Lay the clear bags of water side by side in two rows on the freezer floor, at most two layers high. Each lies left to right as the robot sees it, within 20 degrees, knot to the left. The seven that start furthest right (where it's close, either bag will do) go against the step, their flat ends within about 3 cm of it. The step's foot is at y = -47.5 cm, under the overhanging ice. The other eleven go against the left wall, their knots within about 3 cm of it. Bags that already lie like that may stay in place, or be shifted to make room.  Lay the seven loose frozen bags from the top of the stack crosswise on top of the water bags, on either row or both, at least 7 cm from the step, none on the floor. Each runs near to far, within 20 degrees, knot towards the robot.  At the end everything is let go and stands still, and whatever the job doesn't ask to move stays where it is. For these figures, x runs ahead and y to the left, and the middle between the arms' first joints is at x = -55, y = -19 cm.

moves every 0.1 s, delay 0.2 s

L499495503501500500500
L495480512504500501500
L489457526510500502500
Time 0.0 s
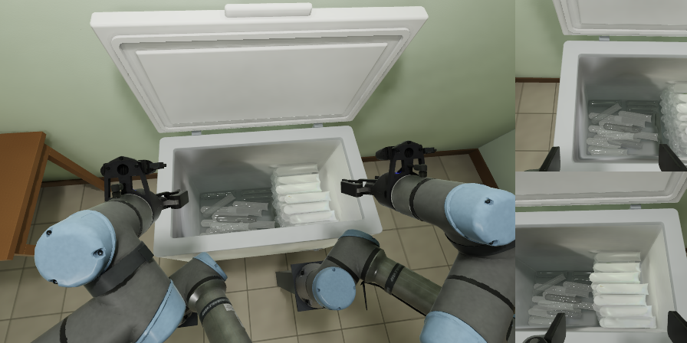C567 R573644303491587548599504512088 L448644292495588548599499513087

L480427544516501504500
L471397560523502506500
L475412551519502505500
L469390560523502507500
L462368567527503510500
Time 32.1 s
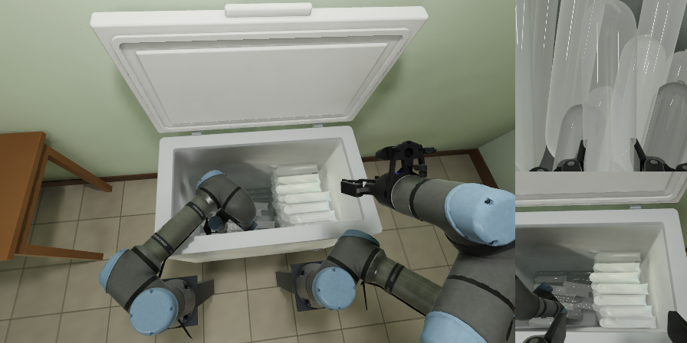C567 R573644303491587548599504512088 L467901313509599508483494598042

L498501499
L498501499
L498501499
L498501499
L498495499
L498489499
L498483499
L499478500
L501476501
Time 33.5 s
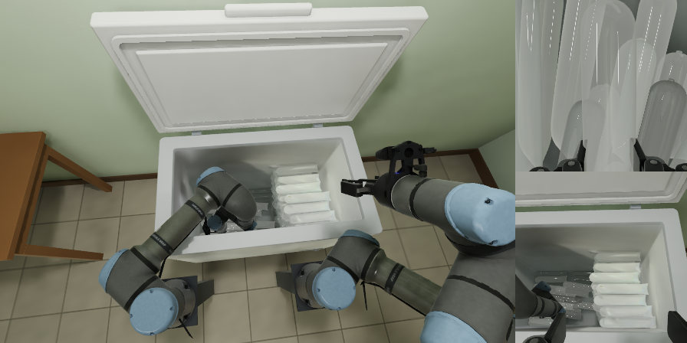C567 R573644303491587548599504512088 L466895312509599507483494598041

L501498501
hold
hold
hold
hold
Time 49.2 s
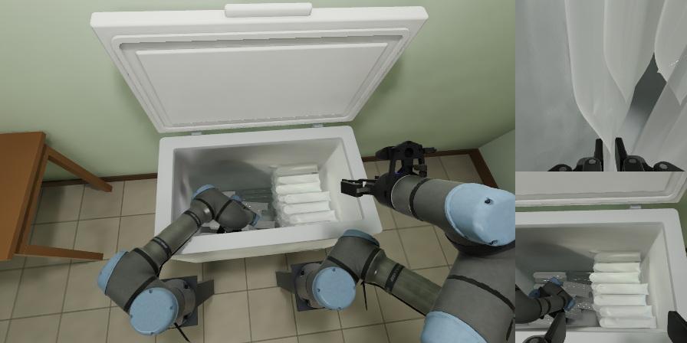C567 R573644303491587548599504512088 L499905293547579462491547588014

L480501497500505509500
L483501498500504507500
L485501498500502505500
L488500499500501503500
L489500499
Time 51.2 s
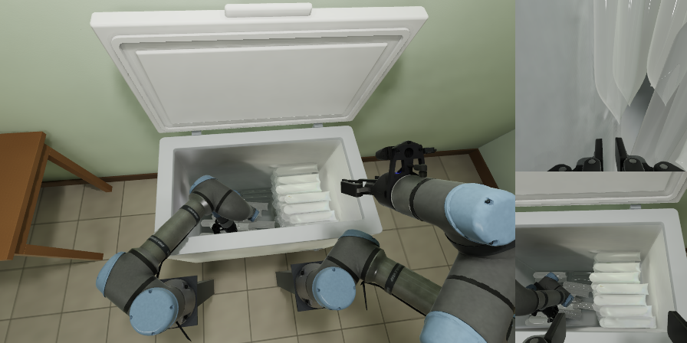C567 R573644303491587548599504512088 L489891295536584459491547588026

L497487503500500500522
L498492502500500500510
L499496501500500500510
L499498500
hold
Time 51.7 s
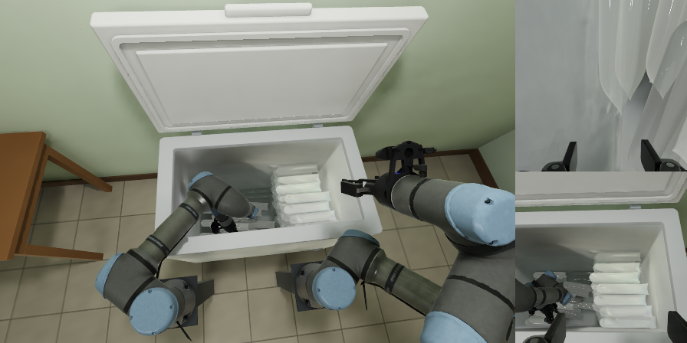C567 R573644303491587548599504512088 L488887296536584459491547588062

hold
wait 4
L498496502500501501500
L492482505500504505500
L483459510500510511500
L470430514500517518500
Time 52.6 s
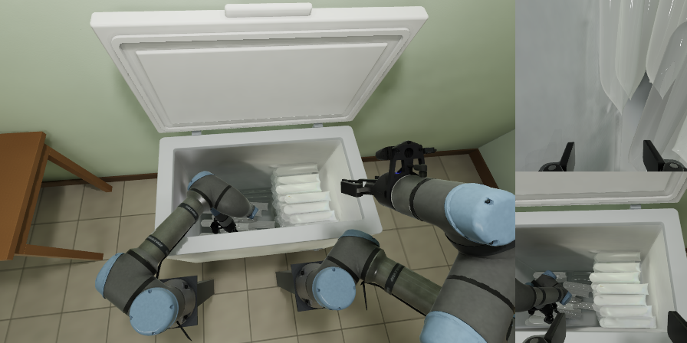C567 R573644303491587548599504512088 L488886296536584459491546588064

L456397517500525524500
L440363517498533529500
L449385513498528523500
L438360511495533526500
L453395507496524519500
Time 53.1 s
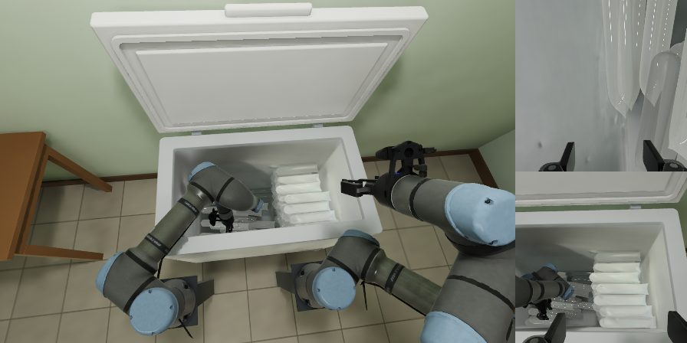C567 R573644303491587548599504512088 L478863300511589455499545589064

L440365507493531522500
L454396505494524517500
L440363505491531521500
L454393504493524516500
L441363505489531519500
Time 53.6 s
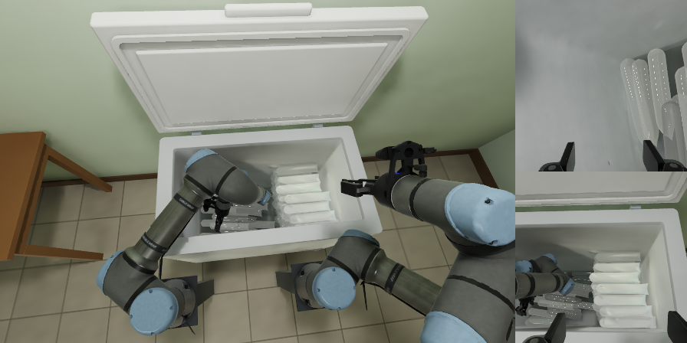C567 R573644303491587548599504512088 L460823303475584452516552584064

L455394504491524515500
L444369505488529517500
L458400504491522513500
L451382505488526515500
L450376506487528516500
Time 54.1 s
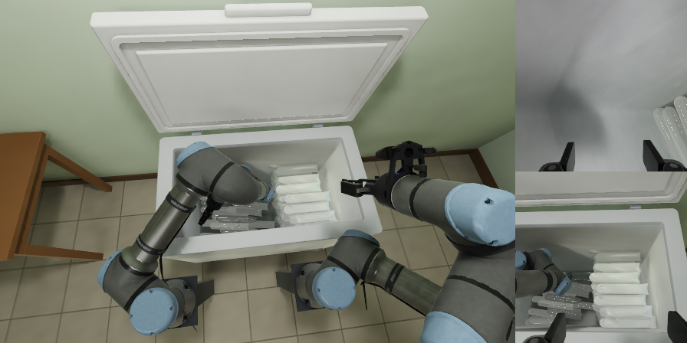C567 R573644303491587548599504512088 L444787305447572456528564572064

L460401505489522513500
L464407506489521512500
L473429505491516509500
L481451503493511506500
L489469502496507504500
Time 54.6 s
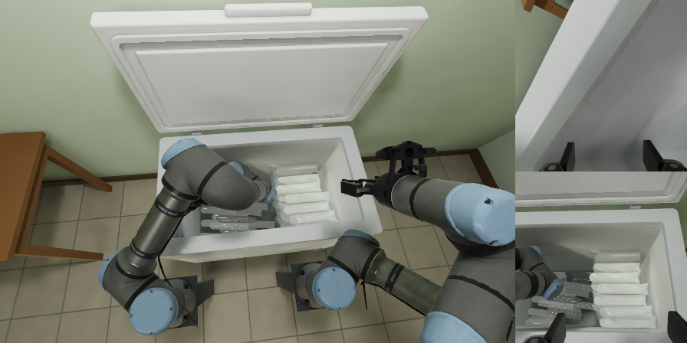C567 R573644303491587548599504512088 L432758306430560462533575558064

L494483501498504502500
L498492500
L499496500
hold
hold
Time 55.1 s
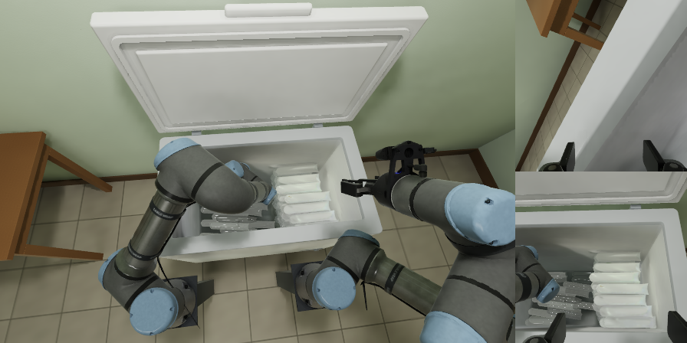C567 R573644303491587548599504512088 L428749307425556465534578552064

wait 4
L498499501501498499500
L493493502503492494500
L485483503508483488500
L474471505514474481500
L463457507521465474500
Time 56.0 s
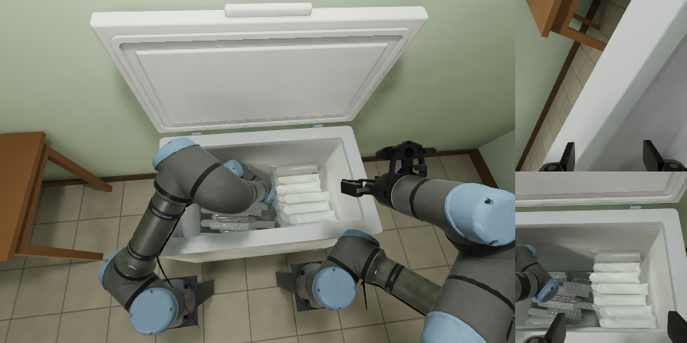C567 R573644303491587548599504512088 L428748307426557465534578553064

L452443508527459470500
L443429508533455467500
L435417505538454467500
L430408500541455469500
L428404494543458474500
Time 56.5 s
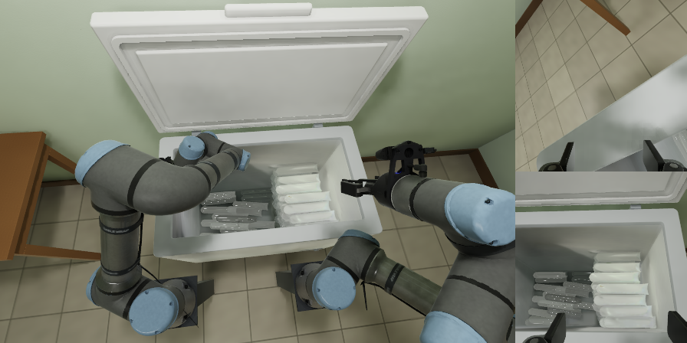C567 R573644303491587548599504512088 L415732309464584460526551582064

L432406488541463479500
L442417485536470485500
L456435486527478490500
L471457489518486494500
L483474494511492497500
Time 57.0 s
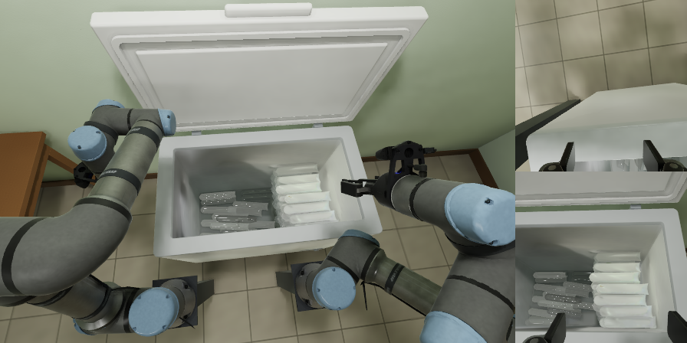C567 R573644303491587548599504512088 L397708307495599488499512599064

L491487497506496498500
L496494499503498499500
L498497500
hold
hold
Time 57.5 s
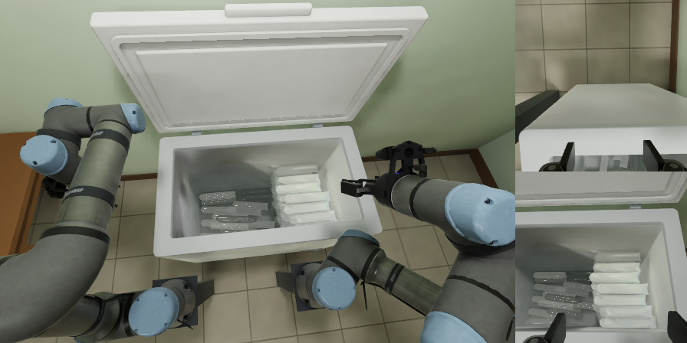C567 R573644303491587548599504512088 L391699305500600500490500599064

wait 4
R499501502500500499500
R494505506498499496500
R488511513496497492500
R480519521494495487500
R472528529491493481500
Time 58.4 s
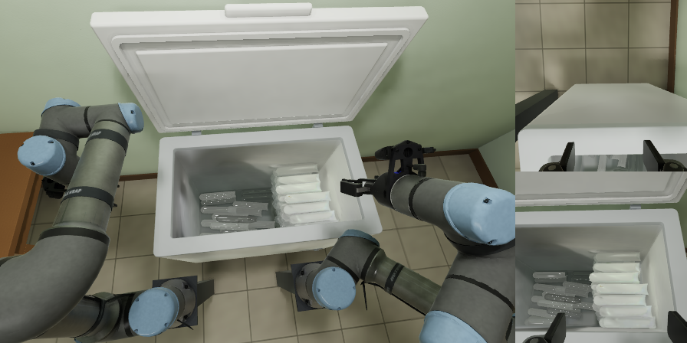C567 R573644304492588547599503512088 L391699305500600500489500599064

R465538536489491476500
R458548541486489470500
R454558544484486466500
R451567545482484462500
R450576544480482459500
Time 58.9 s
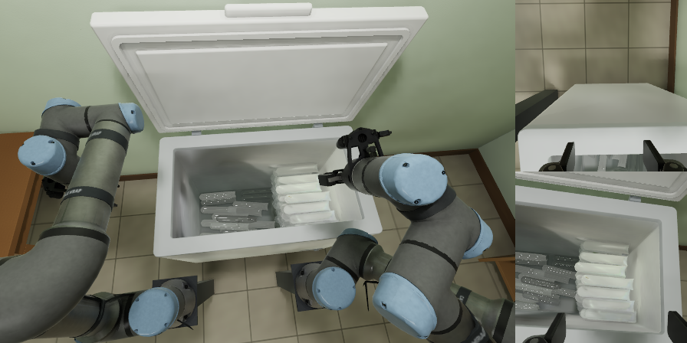C567 R562655314510592537596481521088 L391699305500600500490500599064

R450585541479481456500
R452592537478479455500
R456597532477478454500
R461600527476477453500
R467601522475477453500
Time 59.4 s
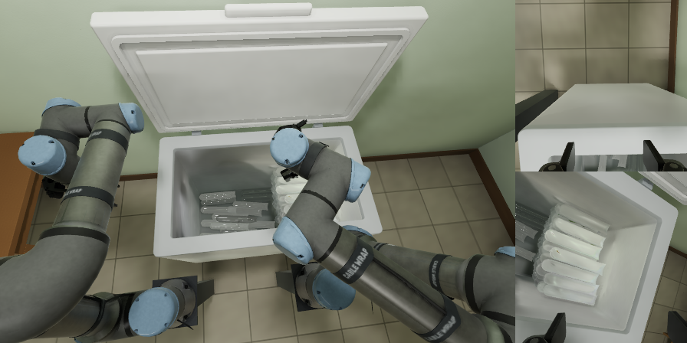C567 R549676326541588524577452543088 L391699305500600500490500599064

R474600516475477454500
R481597512476478456500
R487593507477479458500
R493586504478480461500
R497578501480482464500
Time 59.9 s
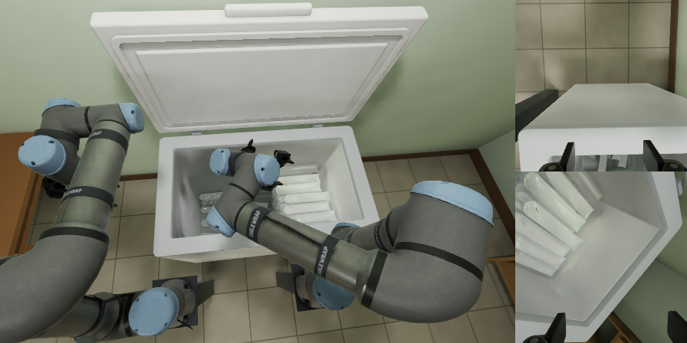C567 R538709333576562518532439573088 L391699305500600500489500599064

R501568499482484468500
R503558498484486472500
R504546498487489478500
R504533498490492484500
R503521499494495490500
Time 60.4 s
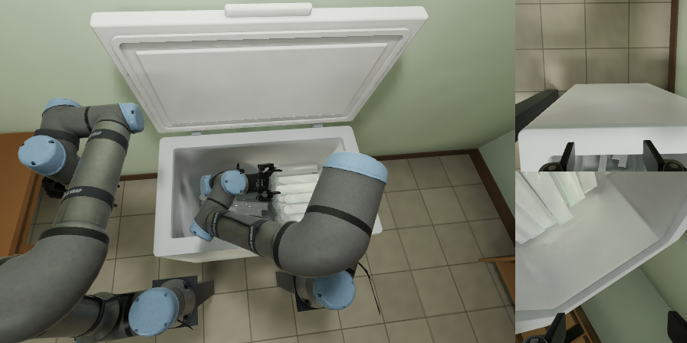C567 R537729333589539523501449586088 L391699305500600500489500599064

R502512499497497494500
R501506500498499497500
R500503500
hold
hold
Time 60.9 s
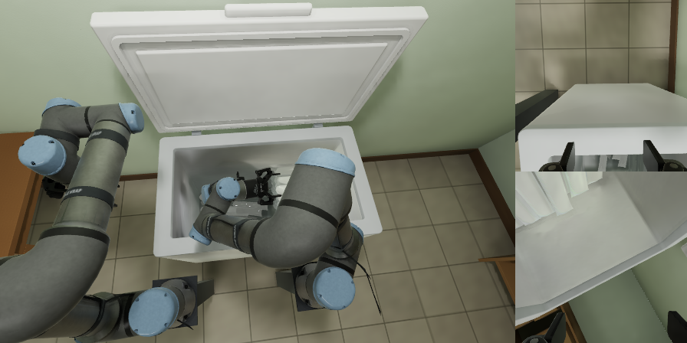C567 R538736332592531525491455589088 L391699305500600500489500599064

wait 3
R500502500
R497509500499501502500
R492520501498502503500
R485534503497503506500
R478550505495505509500
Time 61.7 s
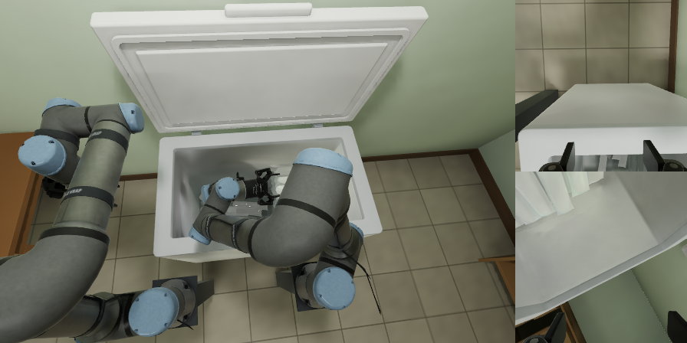C567 R538737332592531525491456589088 L391699305500600500489500599064

R472566507494506512500
R466581508492507514500
R461595510491507517500
R456608512490507520500
R452619514489507522500
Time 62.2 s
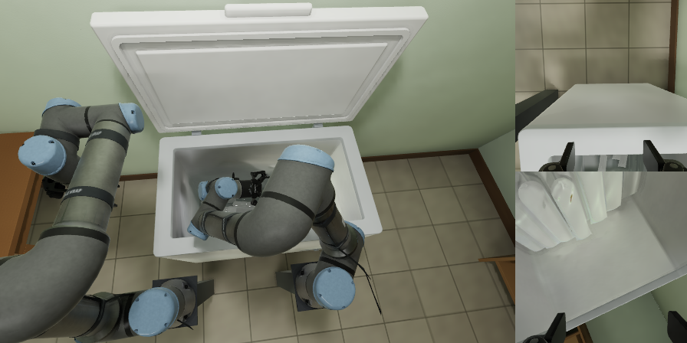C567 R531752334590541518500460592088 L391699305500600500489500599064

R463594511491505518500
R461601512491504520500
R460609513491503522500
R455624516490503525500
R464600513492502520500
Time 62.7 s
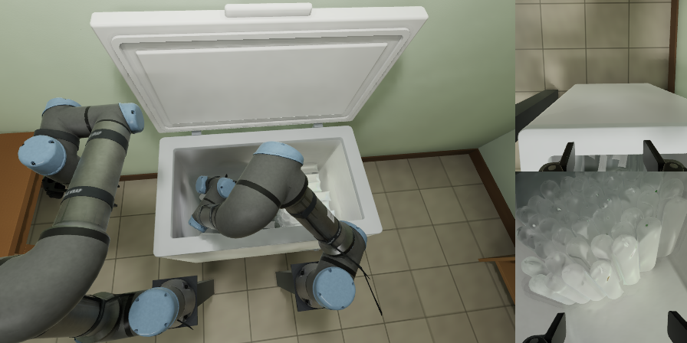C567 R518784337580559507513471595088 L391699305500600500489500599064

R463607514492501522500
R464613514492499524500
R462624515492498528500
R470599512494498523500
R471601512495497524500
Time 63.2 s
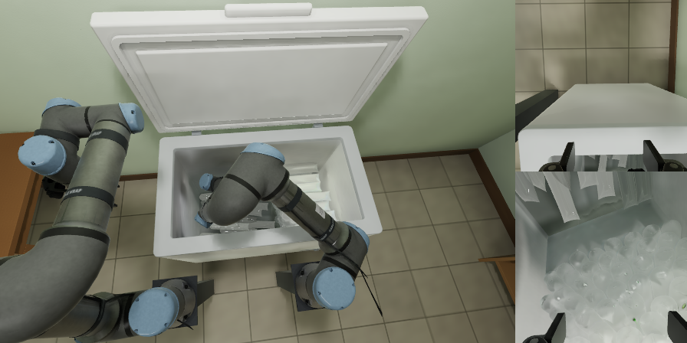C567 R507817342564577499520484597088 L391699305500600500489500599064

R473601512496496525500
R473607511497494527500
R475609510497493529500
R479605508498492529500
R483596505500491528500
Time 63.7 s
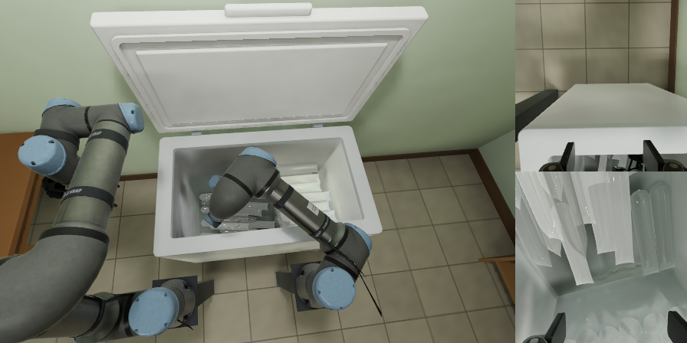C567 R497850345542591496519495598088 L391699305500600500489500599064

R488585503501491526500
R491574501502491523500
R495562499502491520500
R497550498502492517500
R499539498502494514500
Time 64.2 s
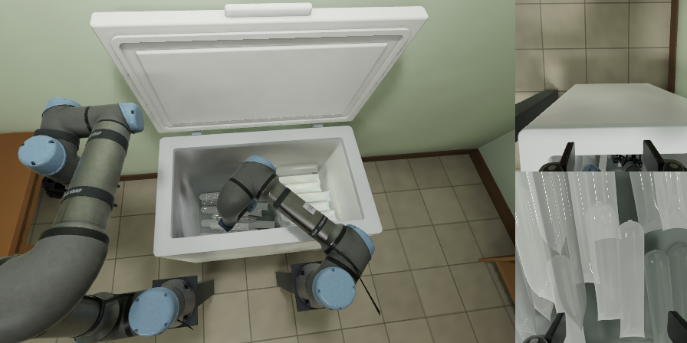C567 R492880347513599499510500600088 L391699305500600500489500599064

R500527498502496510500
R500517499502497506500
R500509499501499504500
R500504500
hold
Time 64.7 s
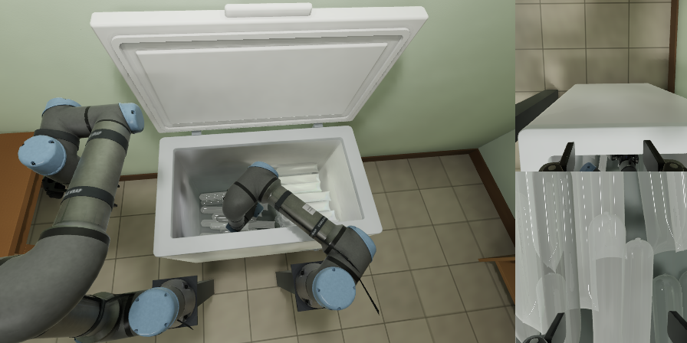C567 R492890346501600501504499600088 L391699305500600500489500599064

hold
hold
hold
hold
hold
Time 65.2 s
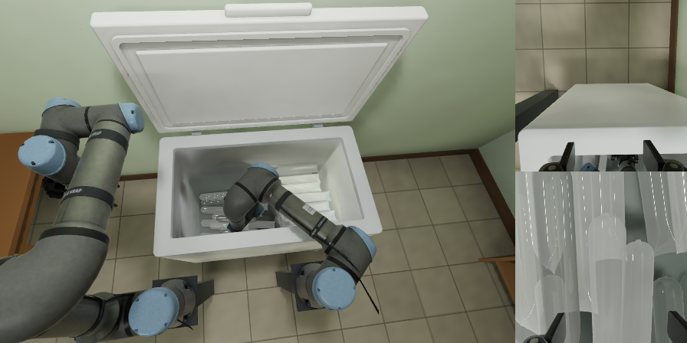C567 R492890346500600501505499600088 L391699305500600500489500599064

R499506500500500500476
R498512500500500500476
R497518500500499500476
R497521500
R497523500500499501486
R496523500
